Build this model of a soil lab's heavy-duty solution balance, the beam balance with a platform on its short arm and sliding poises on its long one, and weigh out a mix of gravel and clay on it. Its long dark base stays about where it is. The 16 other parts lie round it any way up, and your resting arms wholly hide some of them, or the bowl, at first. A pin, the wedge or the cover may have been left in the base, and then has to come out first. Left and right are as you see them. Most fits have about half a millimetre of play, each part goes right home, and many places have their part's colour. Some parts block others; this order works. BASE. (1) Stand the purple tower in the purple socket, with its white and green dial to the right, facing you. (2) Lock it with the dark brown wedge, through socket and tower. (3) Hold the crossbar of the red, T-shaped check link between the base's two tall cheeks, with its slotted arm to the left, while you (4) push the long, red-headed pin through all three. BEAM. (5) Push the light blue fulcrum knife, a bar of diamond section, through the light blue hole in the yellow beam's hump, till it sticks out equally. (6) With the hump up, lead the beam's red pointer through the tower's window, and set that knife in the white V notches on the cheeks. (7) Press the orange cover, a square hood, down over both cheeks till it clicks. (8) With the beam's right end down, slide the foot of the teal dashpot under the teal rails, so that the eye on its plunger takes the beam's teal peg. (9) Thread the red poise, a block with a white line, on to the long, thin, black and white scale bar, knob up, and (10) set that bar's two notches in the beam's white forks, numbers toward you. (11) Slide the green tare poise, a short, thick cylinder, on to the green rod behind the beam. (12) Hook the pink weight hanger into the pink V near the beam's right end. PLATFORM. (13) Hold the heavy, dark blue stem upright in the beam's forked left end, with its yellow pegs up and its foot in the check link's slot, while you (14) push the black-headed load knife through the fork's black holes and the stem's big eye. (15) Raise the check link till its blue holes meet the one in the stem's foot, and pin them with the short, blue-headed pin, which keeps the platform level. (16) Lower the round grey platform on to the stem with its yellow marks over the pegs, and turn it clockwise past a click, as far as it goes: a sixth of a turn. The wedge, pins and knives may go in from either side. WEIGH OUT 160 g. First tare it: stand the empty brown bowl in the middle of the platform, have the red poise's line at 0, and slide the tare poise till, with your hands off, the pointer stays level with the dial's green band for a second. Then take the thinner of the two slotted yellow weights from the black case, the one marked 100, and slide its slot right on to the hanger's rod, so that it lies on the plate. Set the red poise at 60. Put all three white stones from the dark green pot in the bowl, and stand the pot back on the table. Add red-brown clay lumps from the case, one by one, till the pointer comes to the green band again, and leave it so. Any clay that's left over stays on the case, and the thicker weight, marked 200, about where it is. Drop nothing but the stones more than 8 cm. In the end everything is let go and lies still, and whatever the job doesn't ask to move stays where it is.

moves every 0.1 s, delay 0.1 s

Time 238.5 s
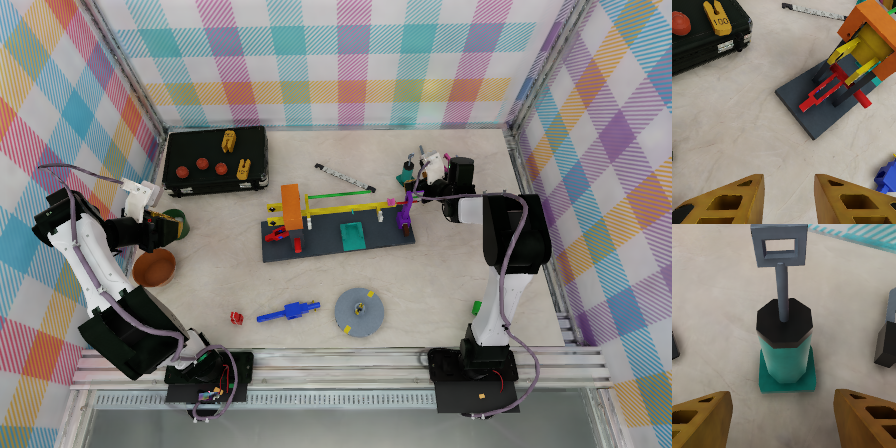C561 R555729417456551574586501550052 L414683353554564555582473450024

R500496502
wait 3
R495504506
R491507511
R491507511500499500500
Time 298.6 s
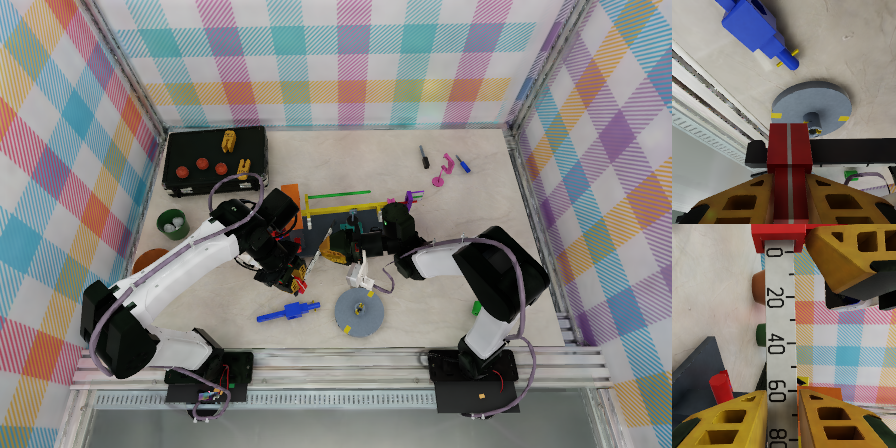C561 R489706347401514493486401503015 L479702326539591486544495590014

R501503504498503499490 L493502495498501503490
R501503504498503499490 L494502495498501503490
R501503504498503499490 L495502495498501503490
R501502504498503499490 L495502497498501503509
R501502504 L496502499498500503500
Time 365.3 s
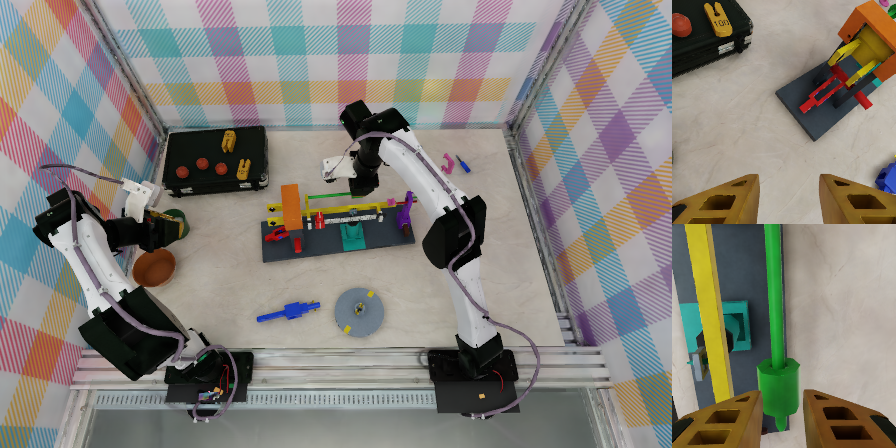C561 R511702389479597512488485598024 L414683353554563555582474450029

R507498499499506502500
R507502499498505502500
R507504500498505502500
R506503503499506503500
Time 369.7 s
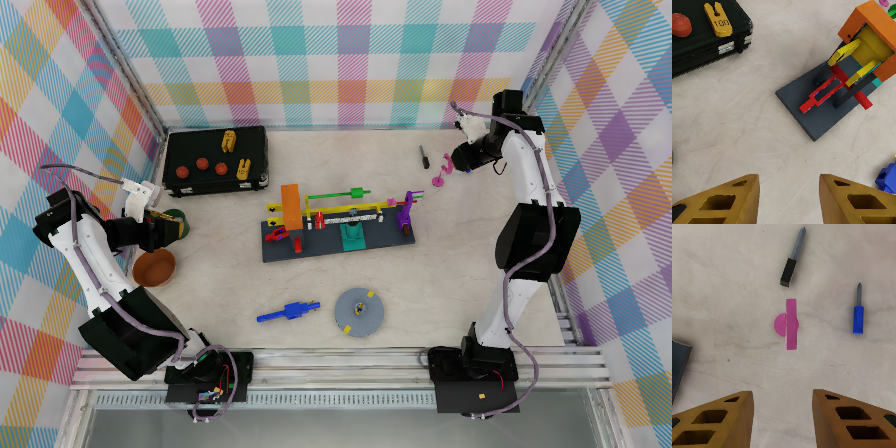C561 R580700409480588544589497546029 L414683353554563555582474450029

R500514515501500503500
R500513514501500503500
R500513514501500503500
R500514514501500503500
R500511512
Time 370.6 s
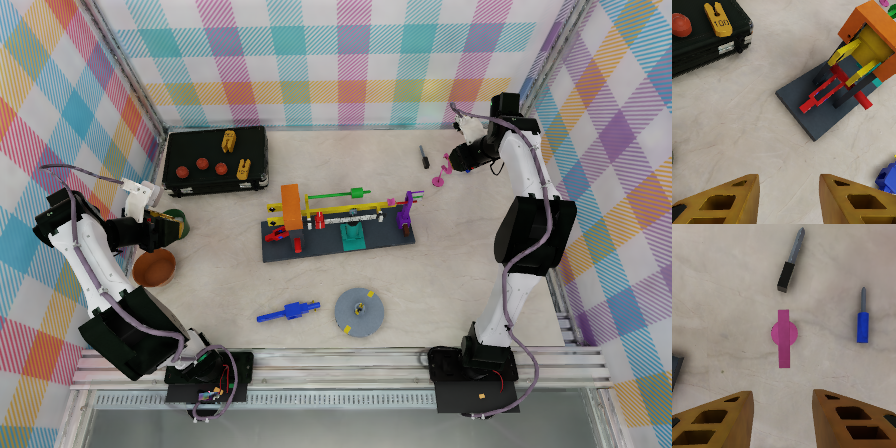C561 R580705413478587544589500545029 L414683353554563555582474450029

R500498500
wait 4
R499503502
R497507504
R495513507
R494518509
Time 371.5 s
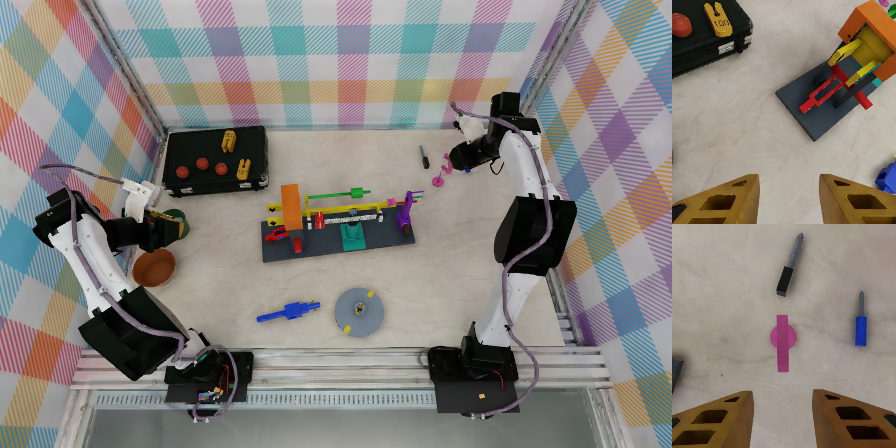C561 R580704414478586546589499545029 L414683353554563555582474450029

R496519507
R495520505
R494519504
R494519503
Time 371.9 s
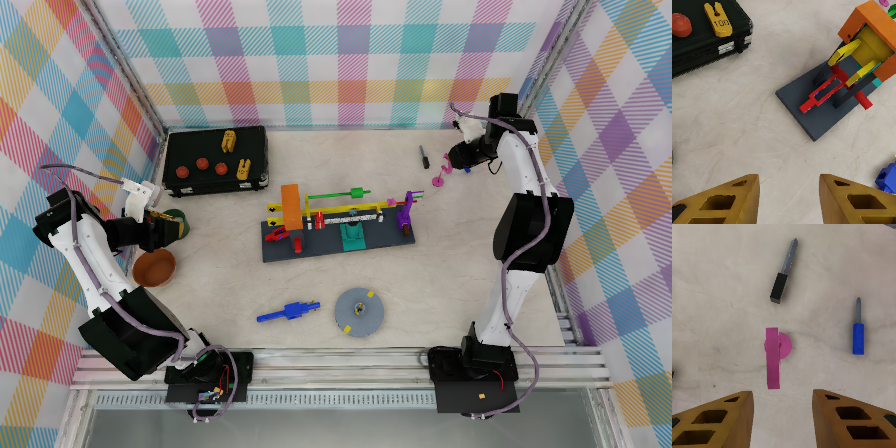C561 R580707417478585547590499544029 L414683353554563555582474450029

R493519501
R492520500497499500500
R492521500497499499500
R491522500497499499500
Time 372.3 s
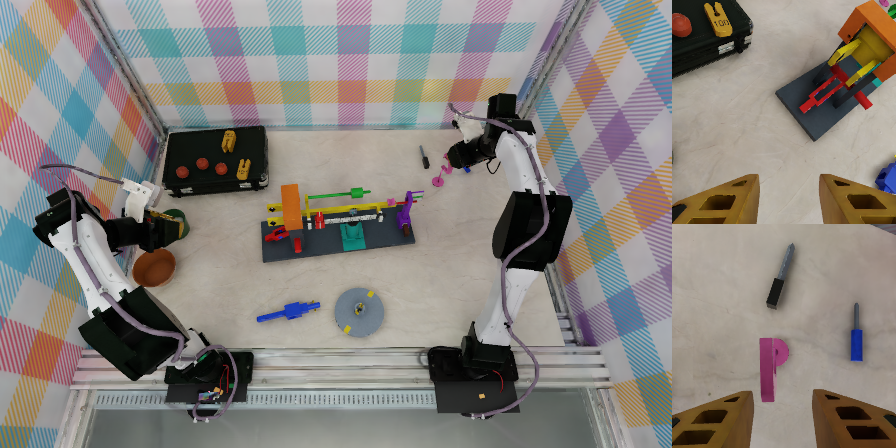C561 R580708418478585548590498544029 L414683353554563555582474450029

R491524499496499499500
R492523497495499499500
R494521495495499499500
R495519494495499499500
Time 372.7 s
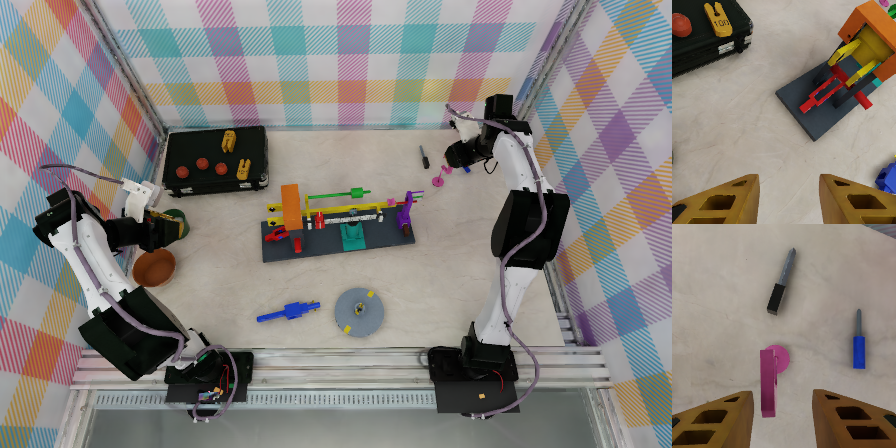C561 R579709420478585548590498544029 L414683353554563555582474450029

R495517494496499499500
R495517494496499499500
R495517494496499499500
R496514495496499499500
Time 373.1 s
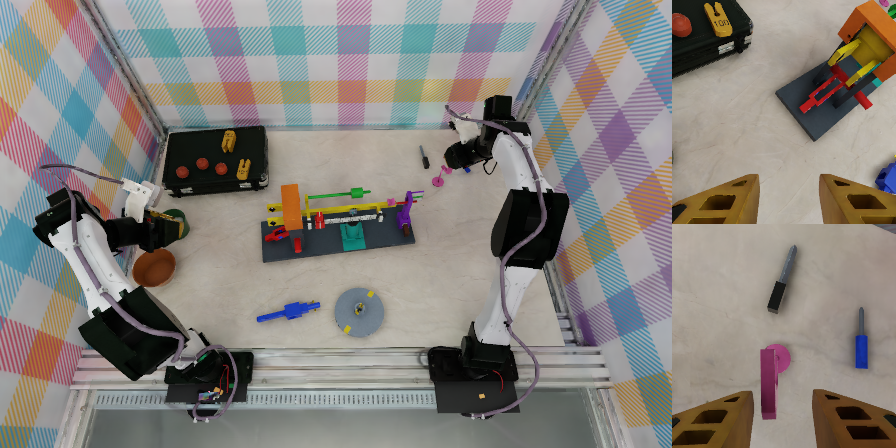C561 R579711419477585547589499545029 L414683353554563555582474450029

R497509497
R500505498
R502503498
R502501499
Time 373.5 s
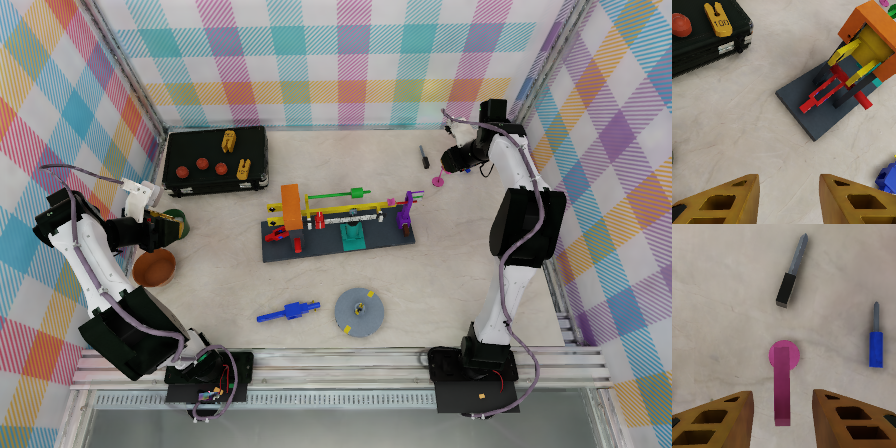C561 R577713418477586545589500546029 L414683353554563555582474450029

hold
hold
hold
hold
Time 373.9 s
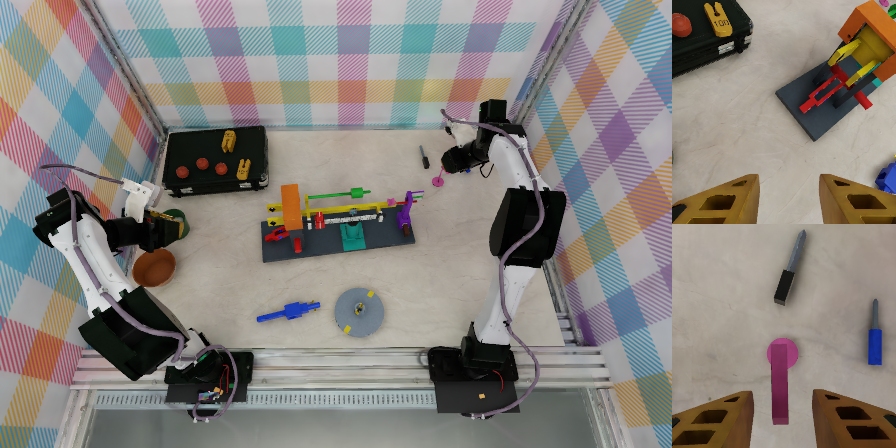C561 R578714418478587545589500545029 L414683353554563555582474450029

R500499500500500500470
R500499500500500500470
R500499500500500500490
R500499499500500500493
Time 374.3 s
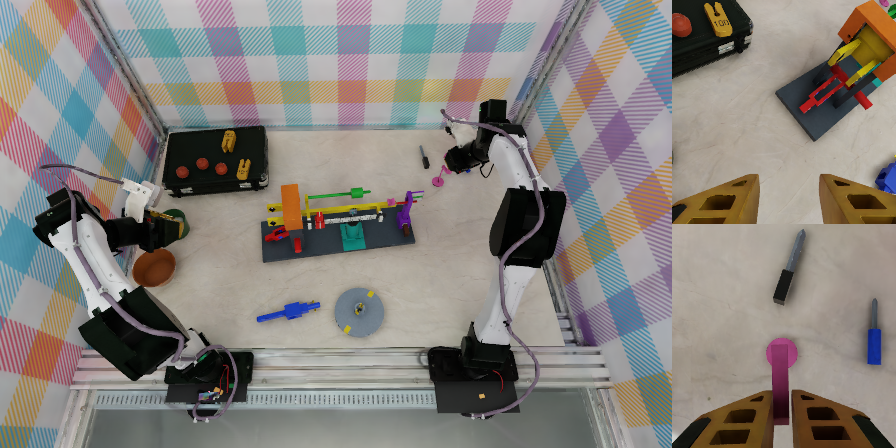C561 R578714418478587545589499545007 L414683353554563555582474450029

R500499500500500500493
R500499500500500500493
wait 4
R500488499
R500476499
R503470490498500505493
R507469482497500510493
R507483471494499514493
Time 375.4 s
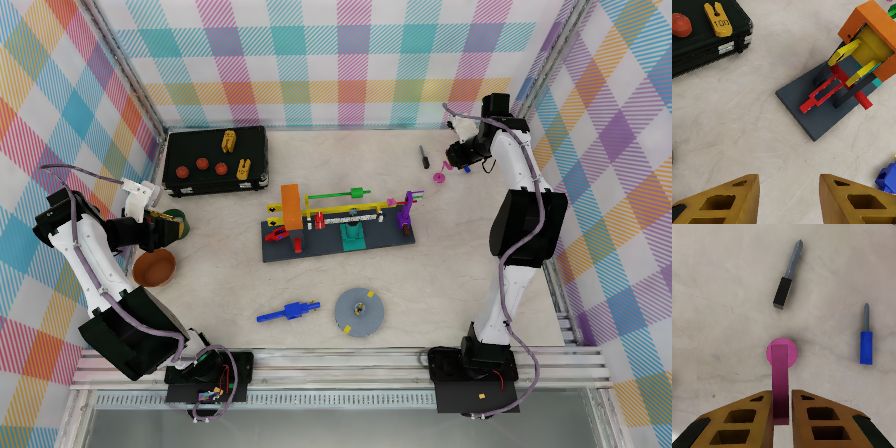C561 R578709418477587545589500545007 L414683353554563555582474450029

R508488465493499517493
R505486467496498516493
R498485467497497515493
R493481469499497513493
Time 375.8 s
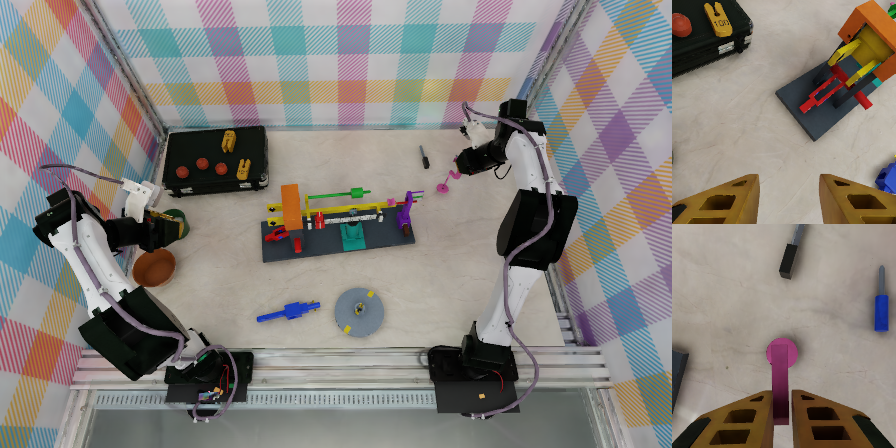C561 R582711411468587537590515542007 L414683353554563555582474450029

R491478470500498512493
R491476468500499511493
R491475467499500510493
R488473464499501508493
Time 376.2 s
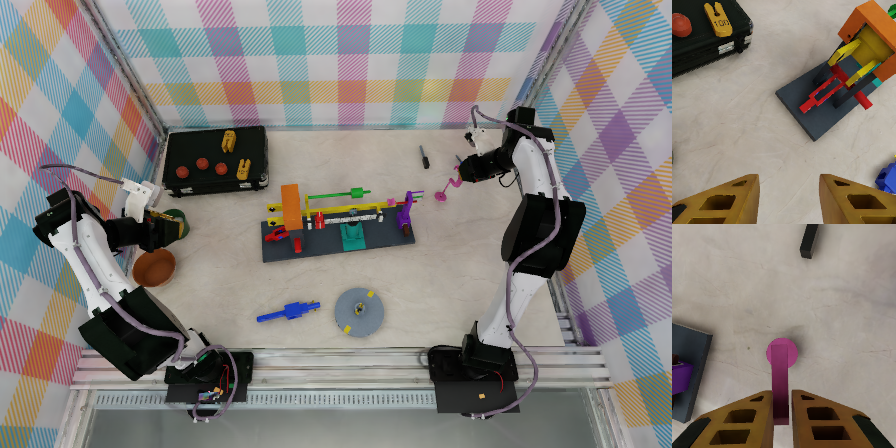C561 R582709404462586535588523541007 L414683353554563555582474450029

R485471461499501507493
R483469458498503506493
R481468458498504505493
R478469456497505504493
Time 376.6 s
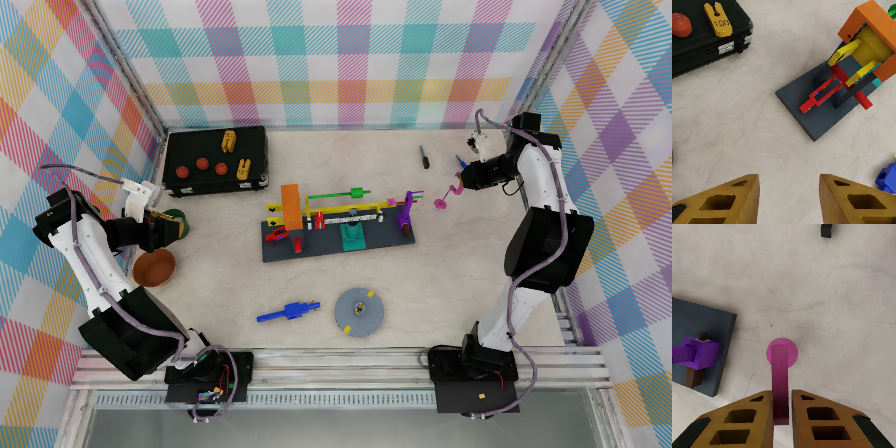C561 R580704395461585534588525539007 L414683353554563555582474450029

R475472453496506503493
R478479460496505503493
R478484461496506502493
R477489461496507501493
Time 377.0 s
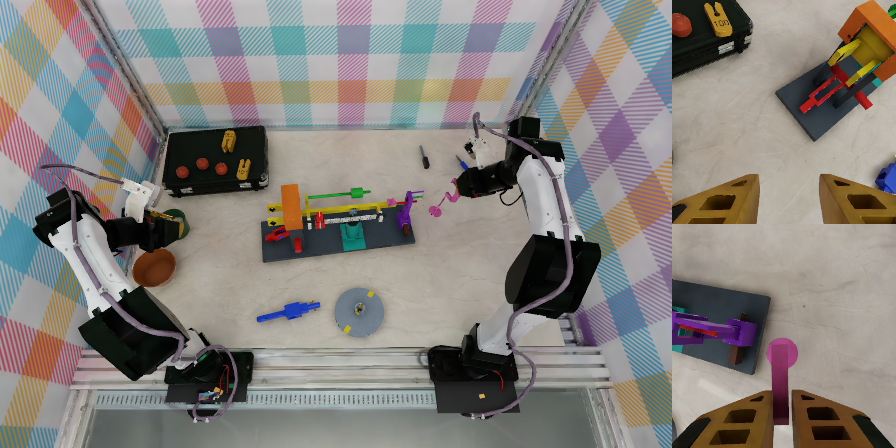C561 R573697384460585534589527536007 L414683353554563555582474450029

R474491459496507500493
R470491461498507500493
R470493463500508501493
R469497465500509501493
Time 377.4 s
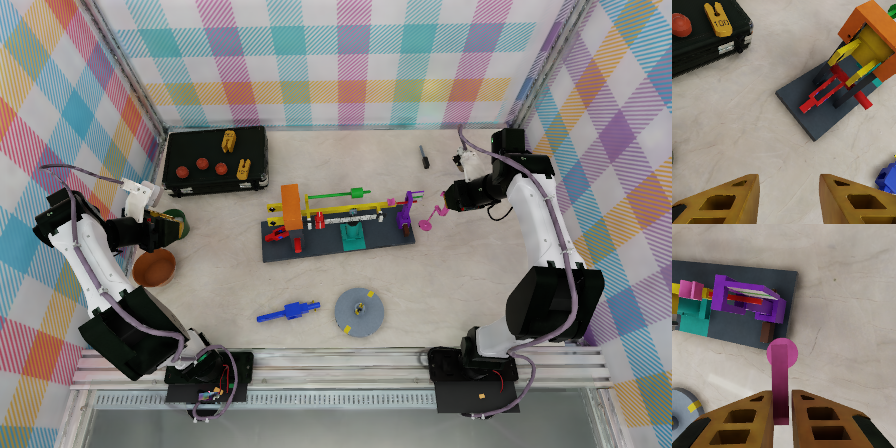C561 R564696372462587532591528532007 L414683353554563555582474450029

R481496479501508501493
R481496485503509500493
R478498486504510499493
R470501479504509499493
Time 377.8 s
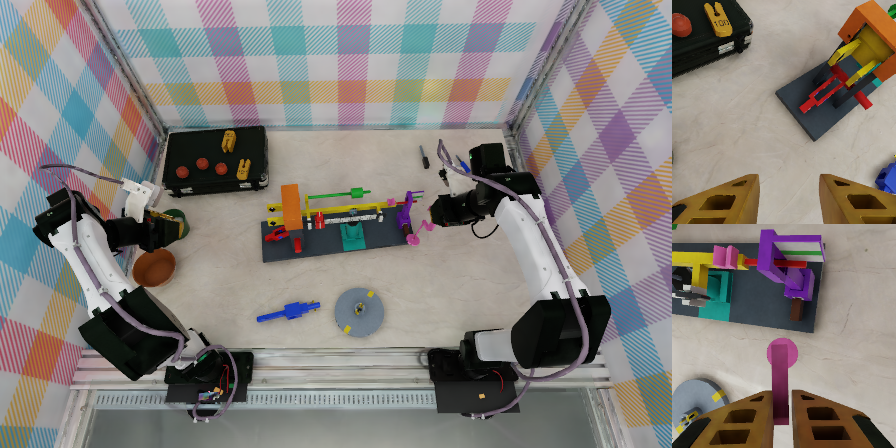C561 R555697363465588531592528527007 L414683353554563555582474450029

R466503488508511495493
R468507501511514491493
R478507510511514491493
R487508522513515489493
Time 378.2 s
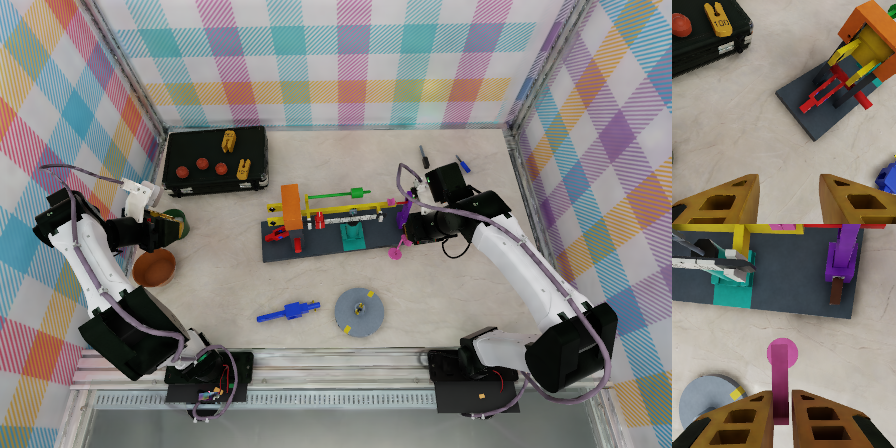C561 R541700356471590533594520527007 L414683353554563555582474450029

R493510529513515488493
R496510529512513488493
R496506526510509491493
R499499526510508494493
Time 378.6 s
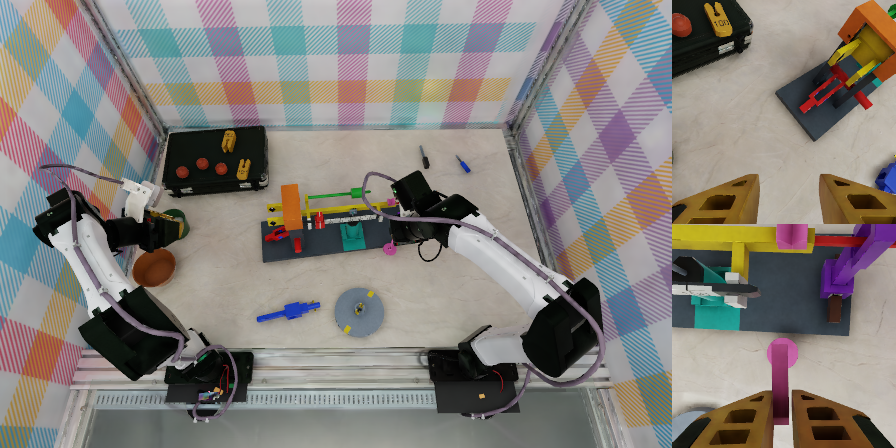C561 R537706360486590541598506520007 L414683353554563555582474450029

R499495526510507496493
R496491524509505498493
R496487520509504500493
R496484520509503501493
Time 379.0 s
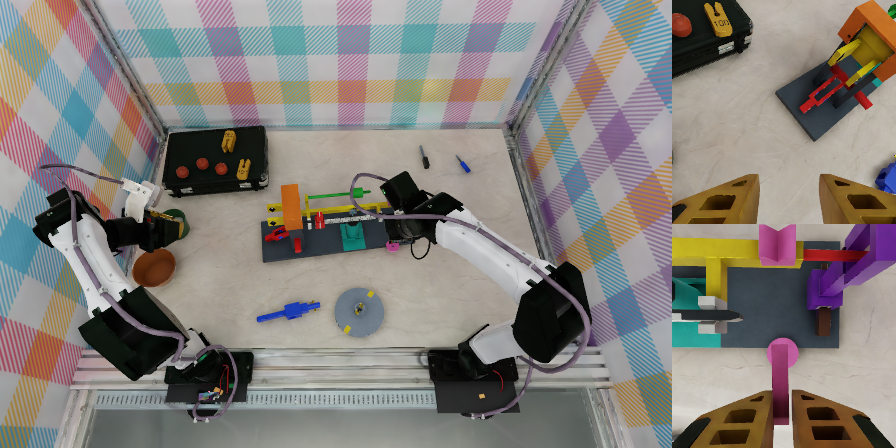C561 R537709364494590543599498517007 L414683353554563555582474450029

R497484519508503502493
R496485520507503502493
R497485521507503502493
R499486519507503502493
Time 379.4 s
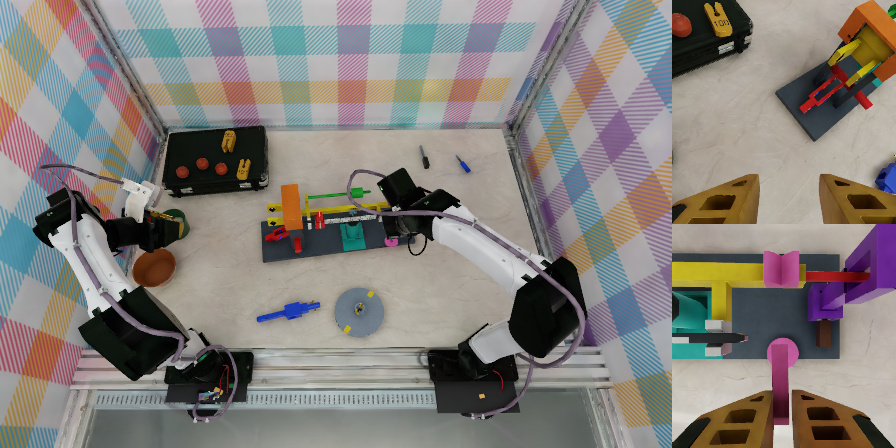C561 R536709367495589544599498516007 L414683353554563555582474450029

R499486516507502502493
R500486514506502502493
R501486513506502502493
R501486513506502502493
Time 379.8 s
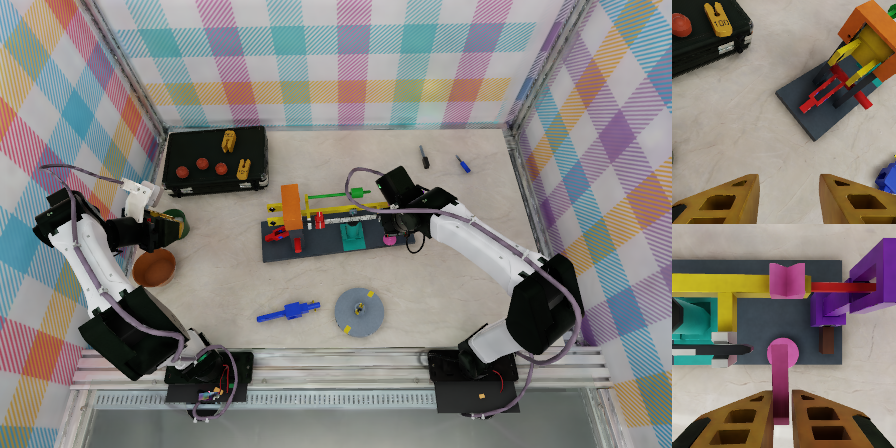C561 R535709368495589545599498516007 L414683353554563555582474450029

R501487512506502502493
R501488511506502501493
R500491508504501501493
R501494504
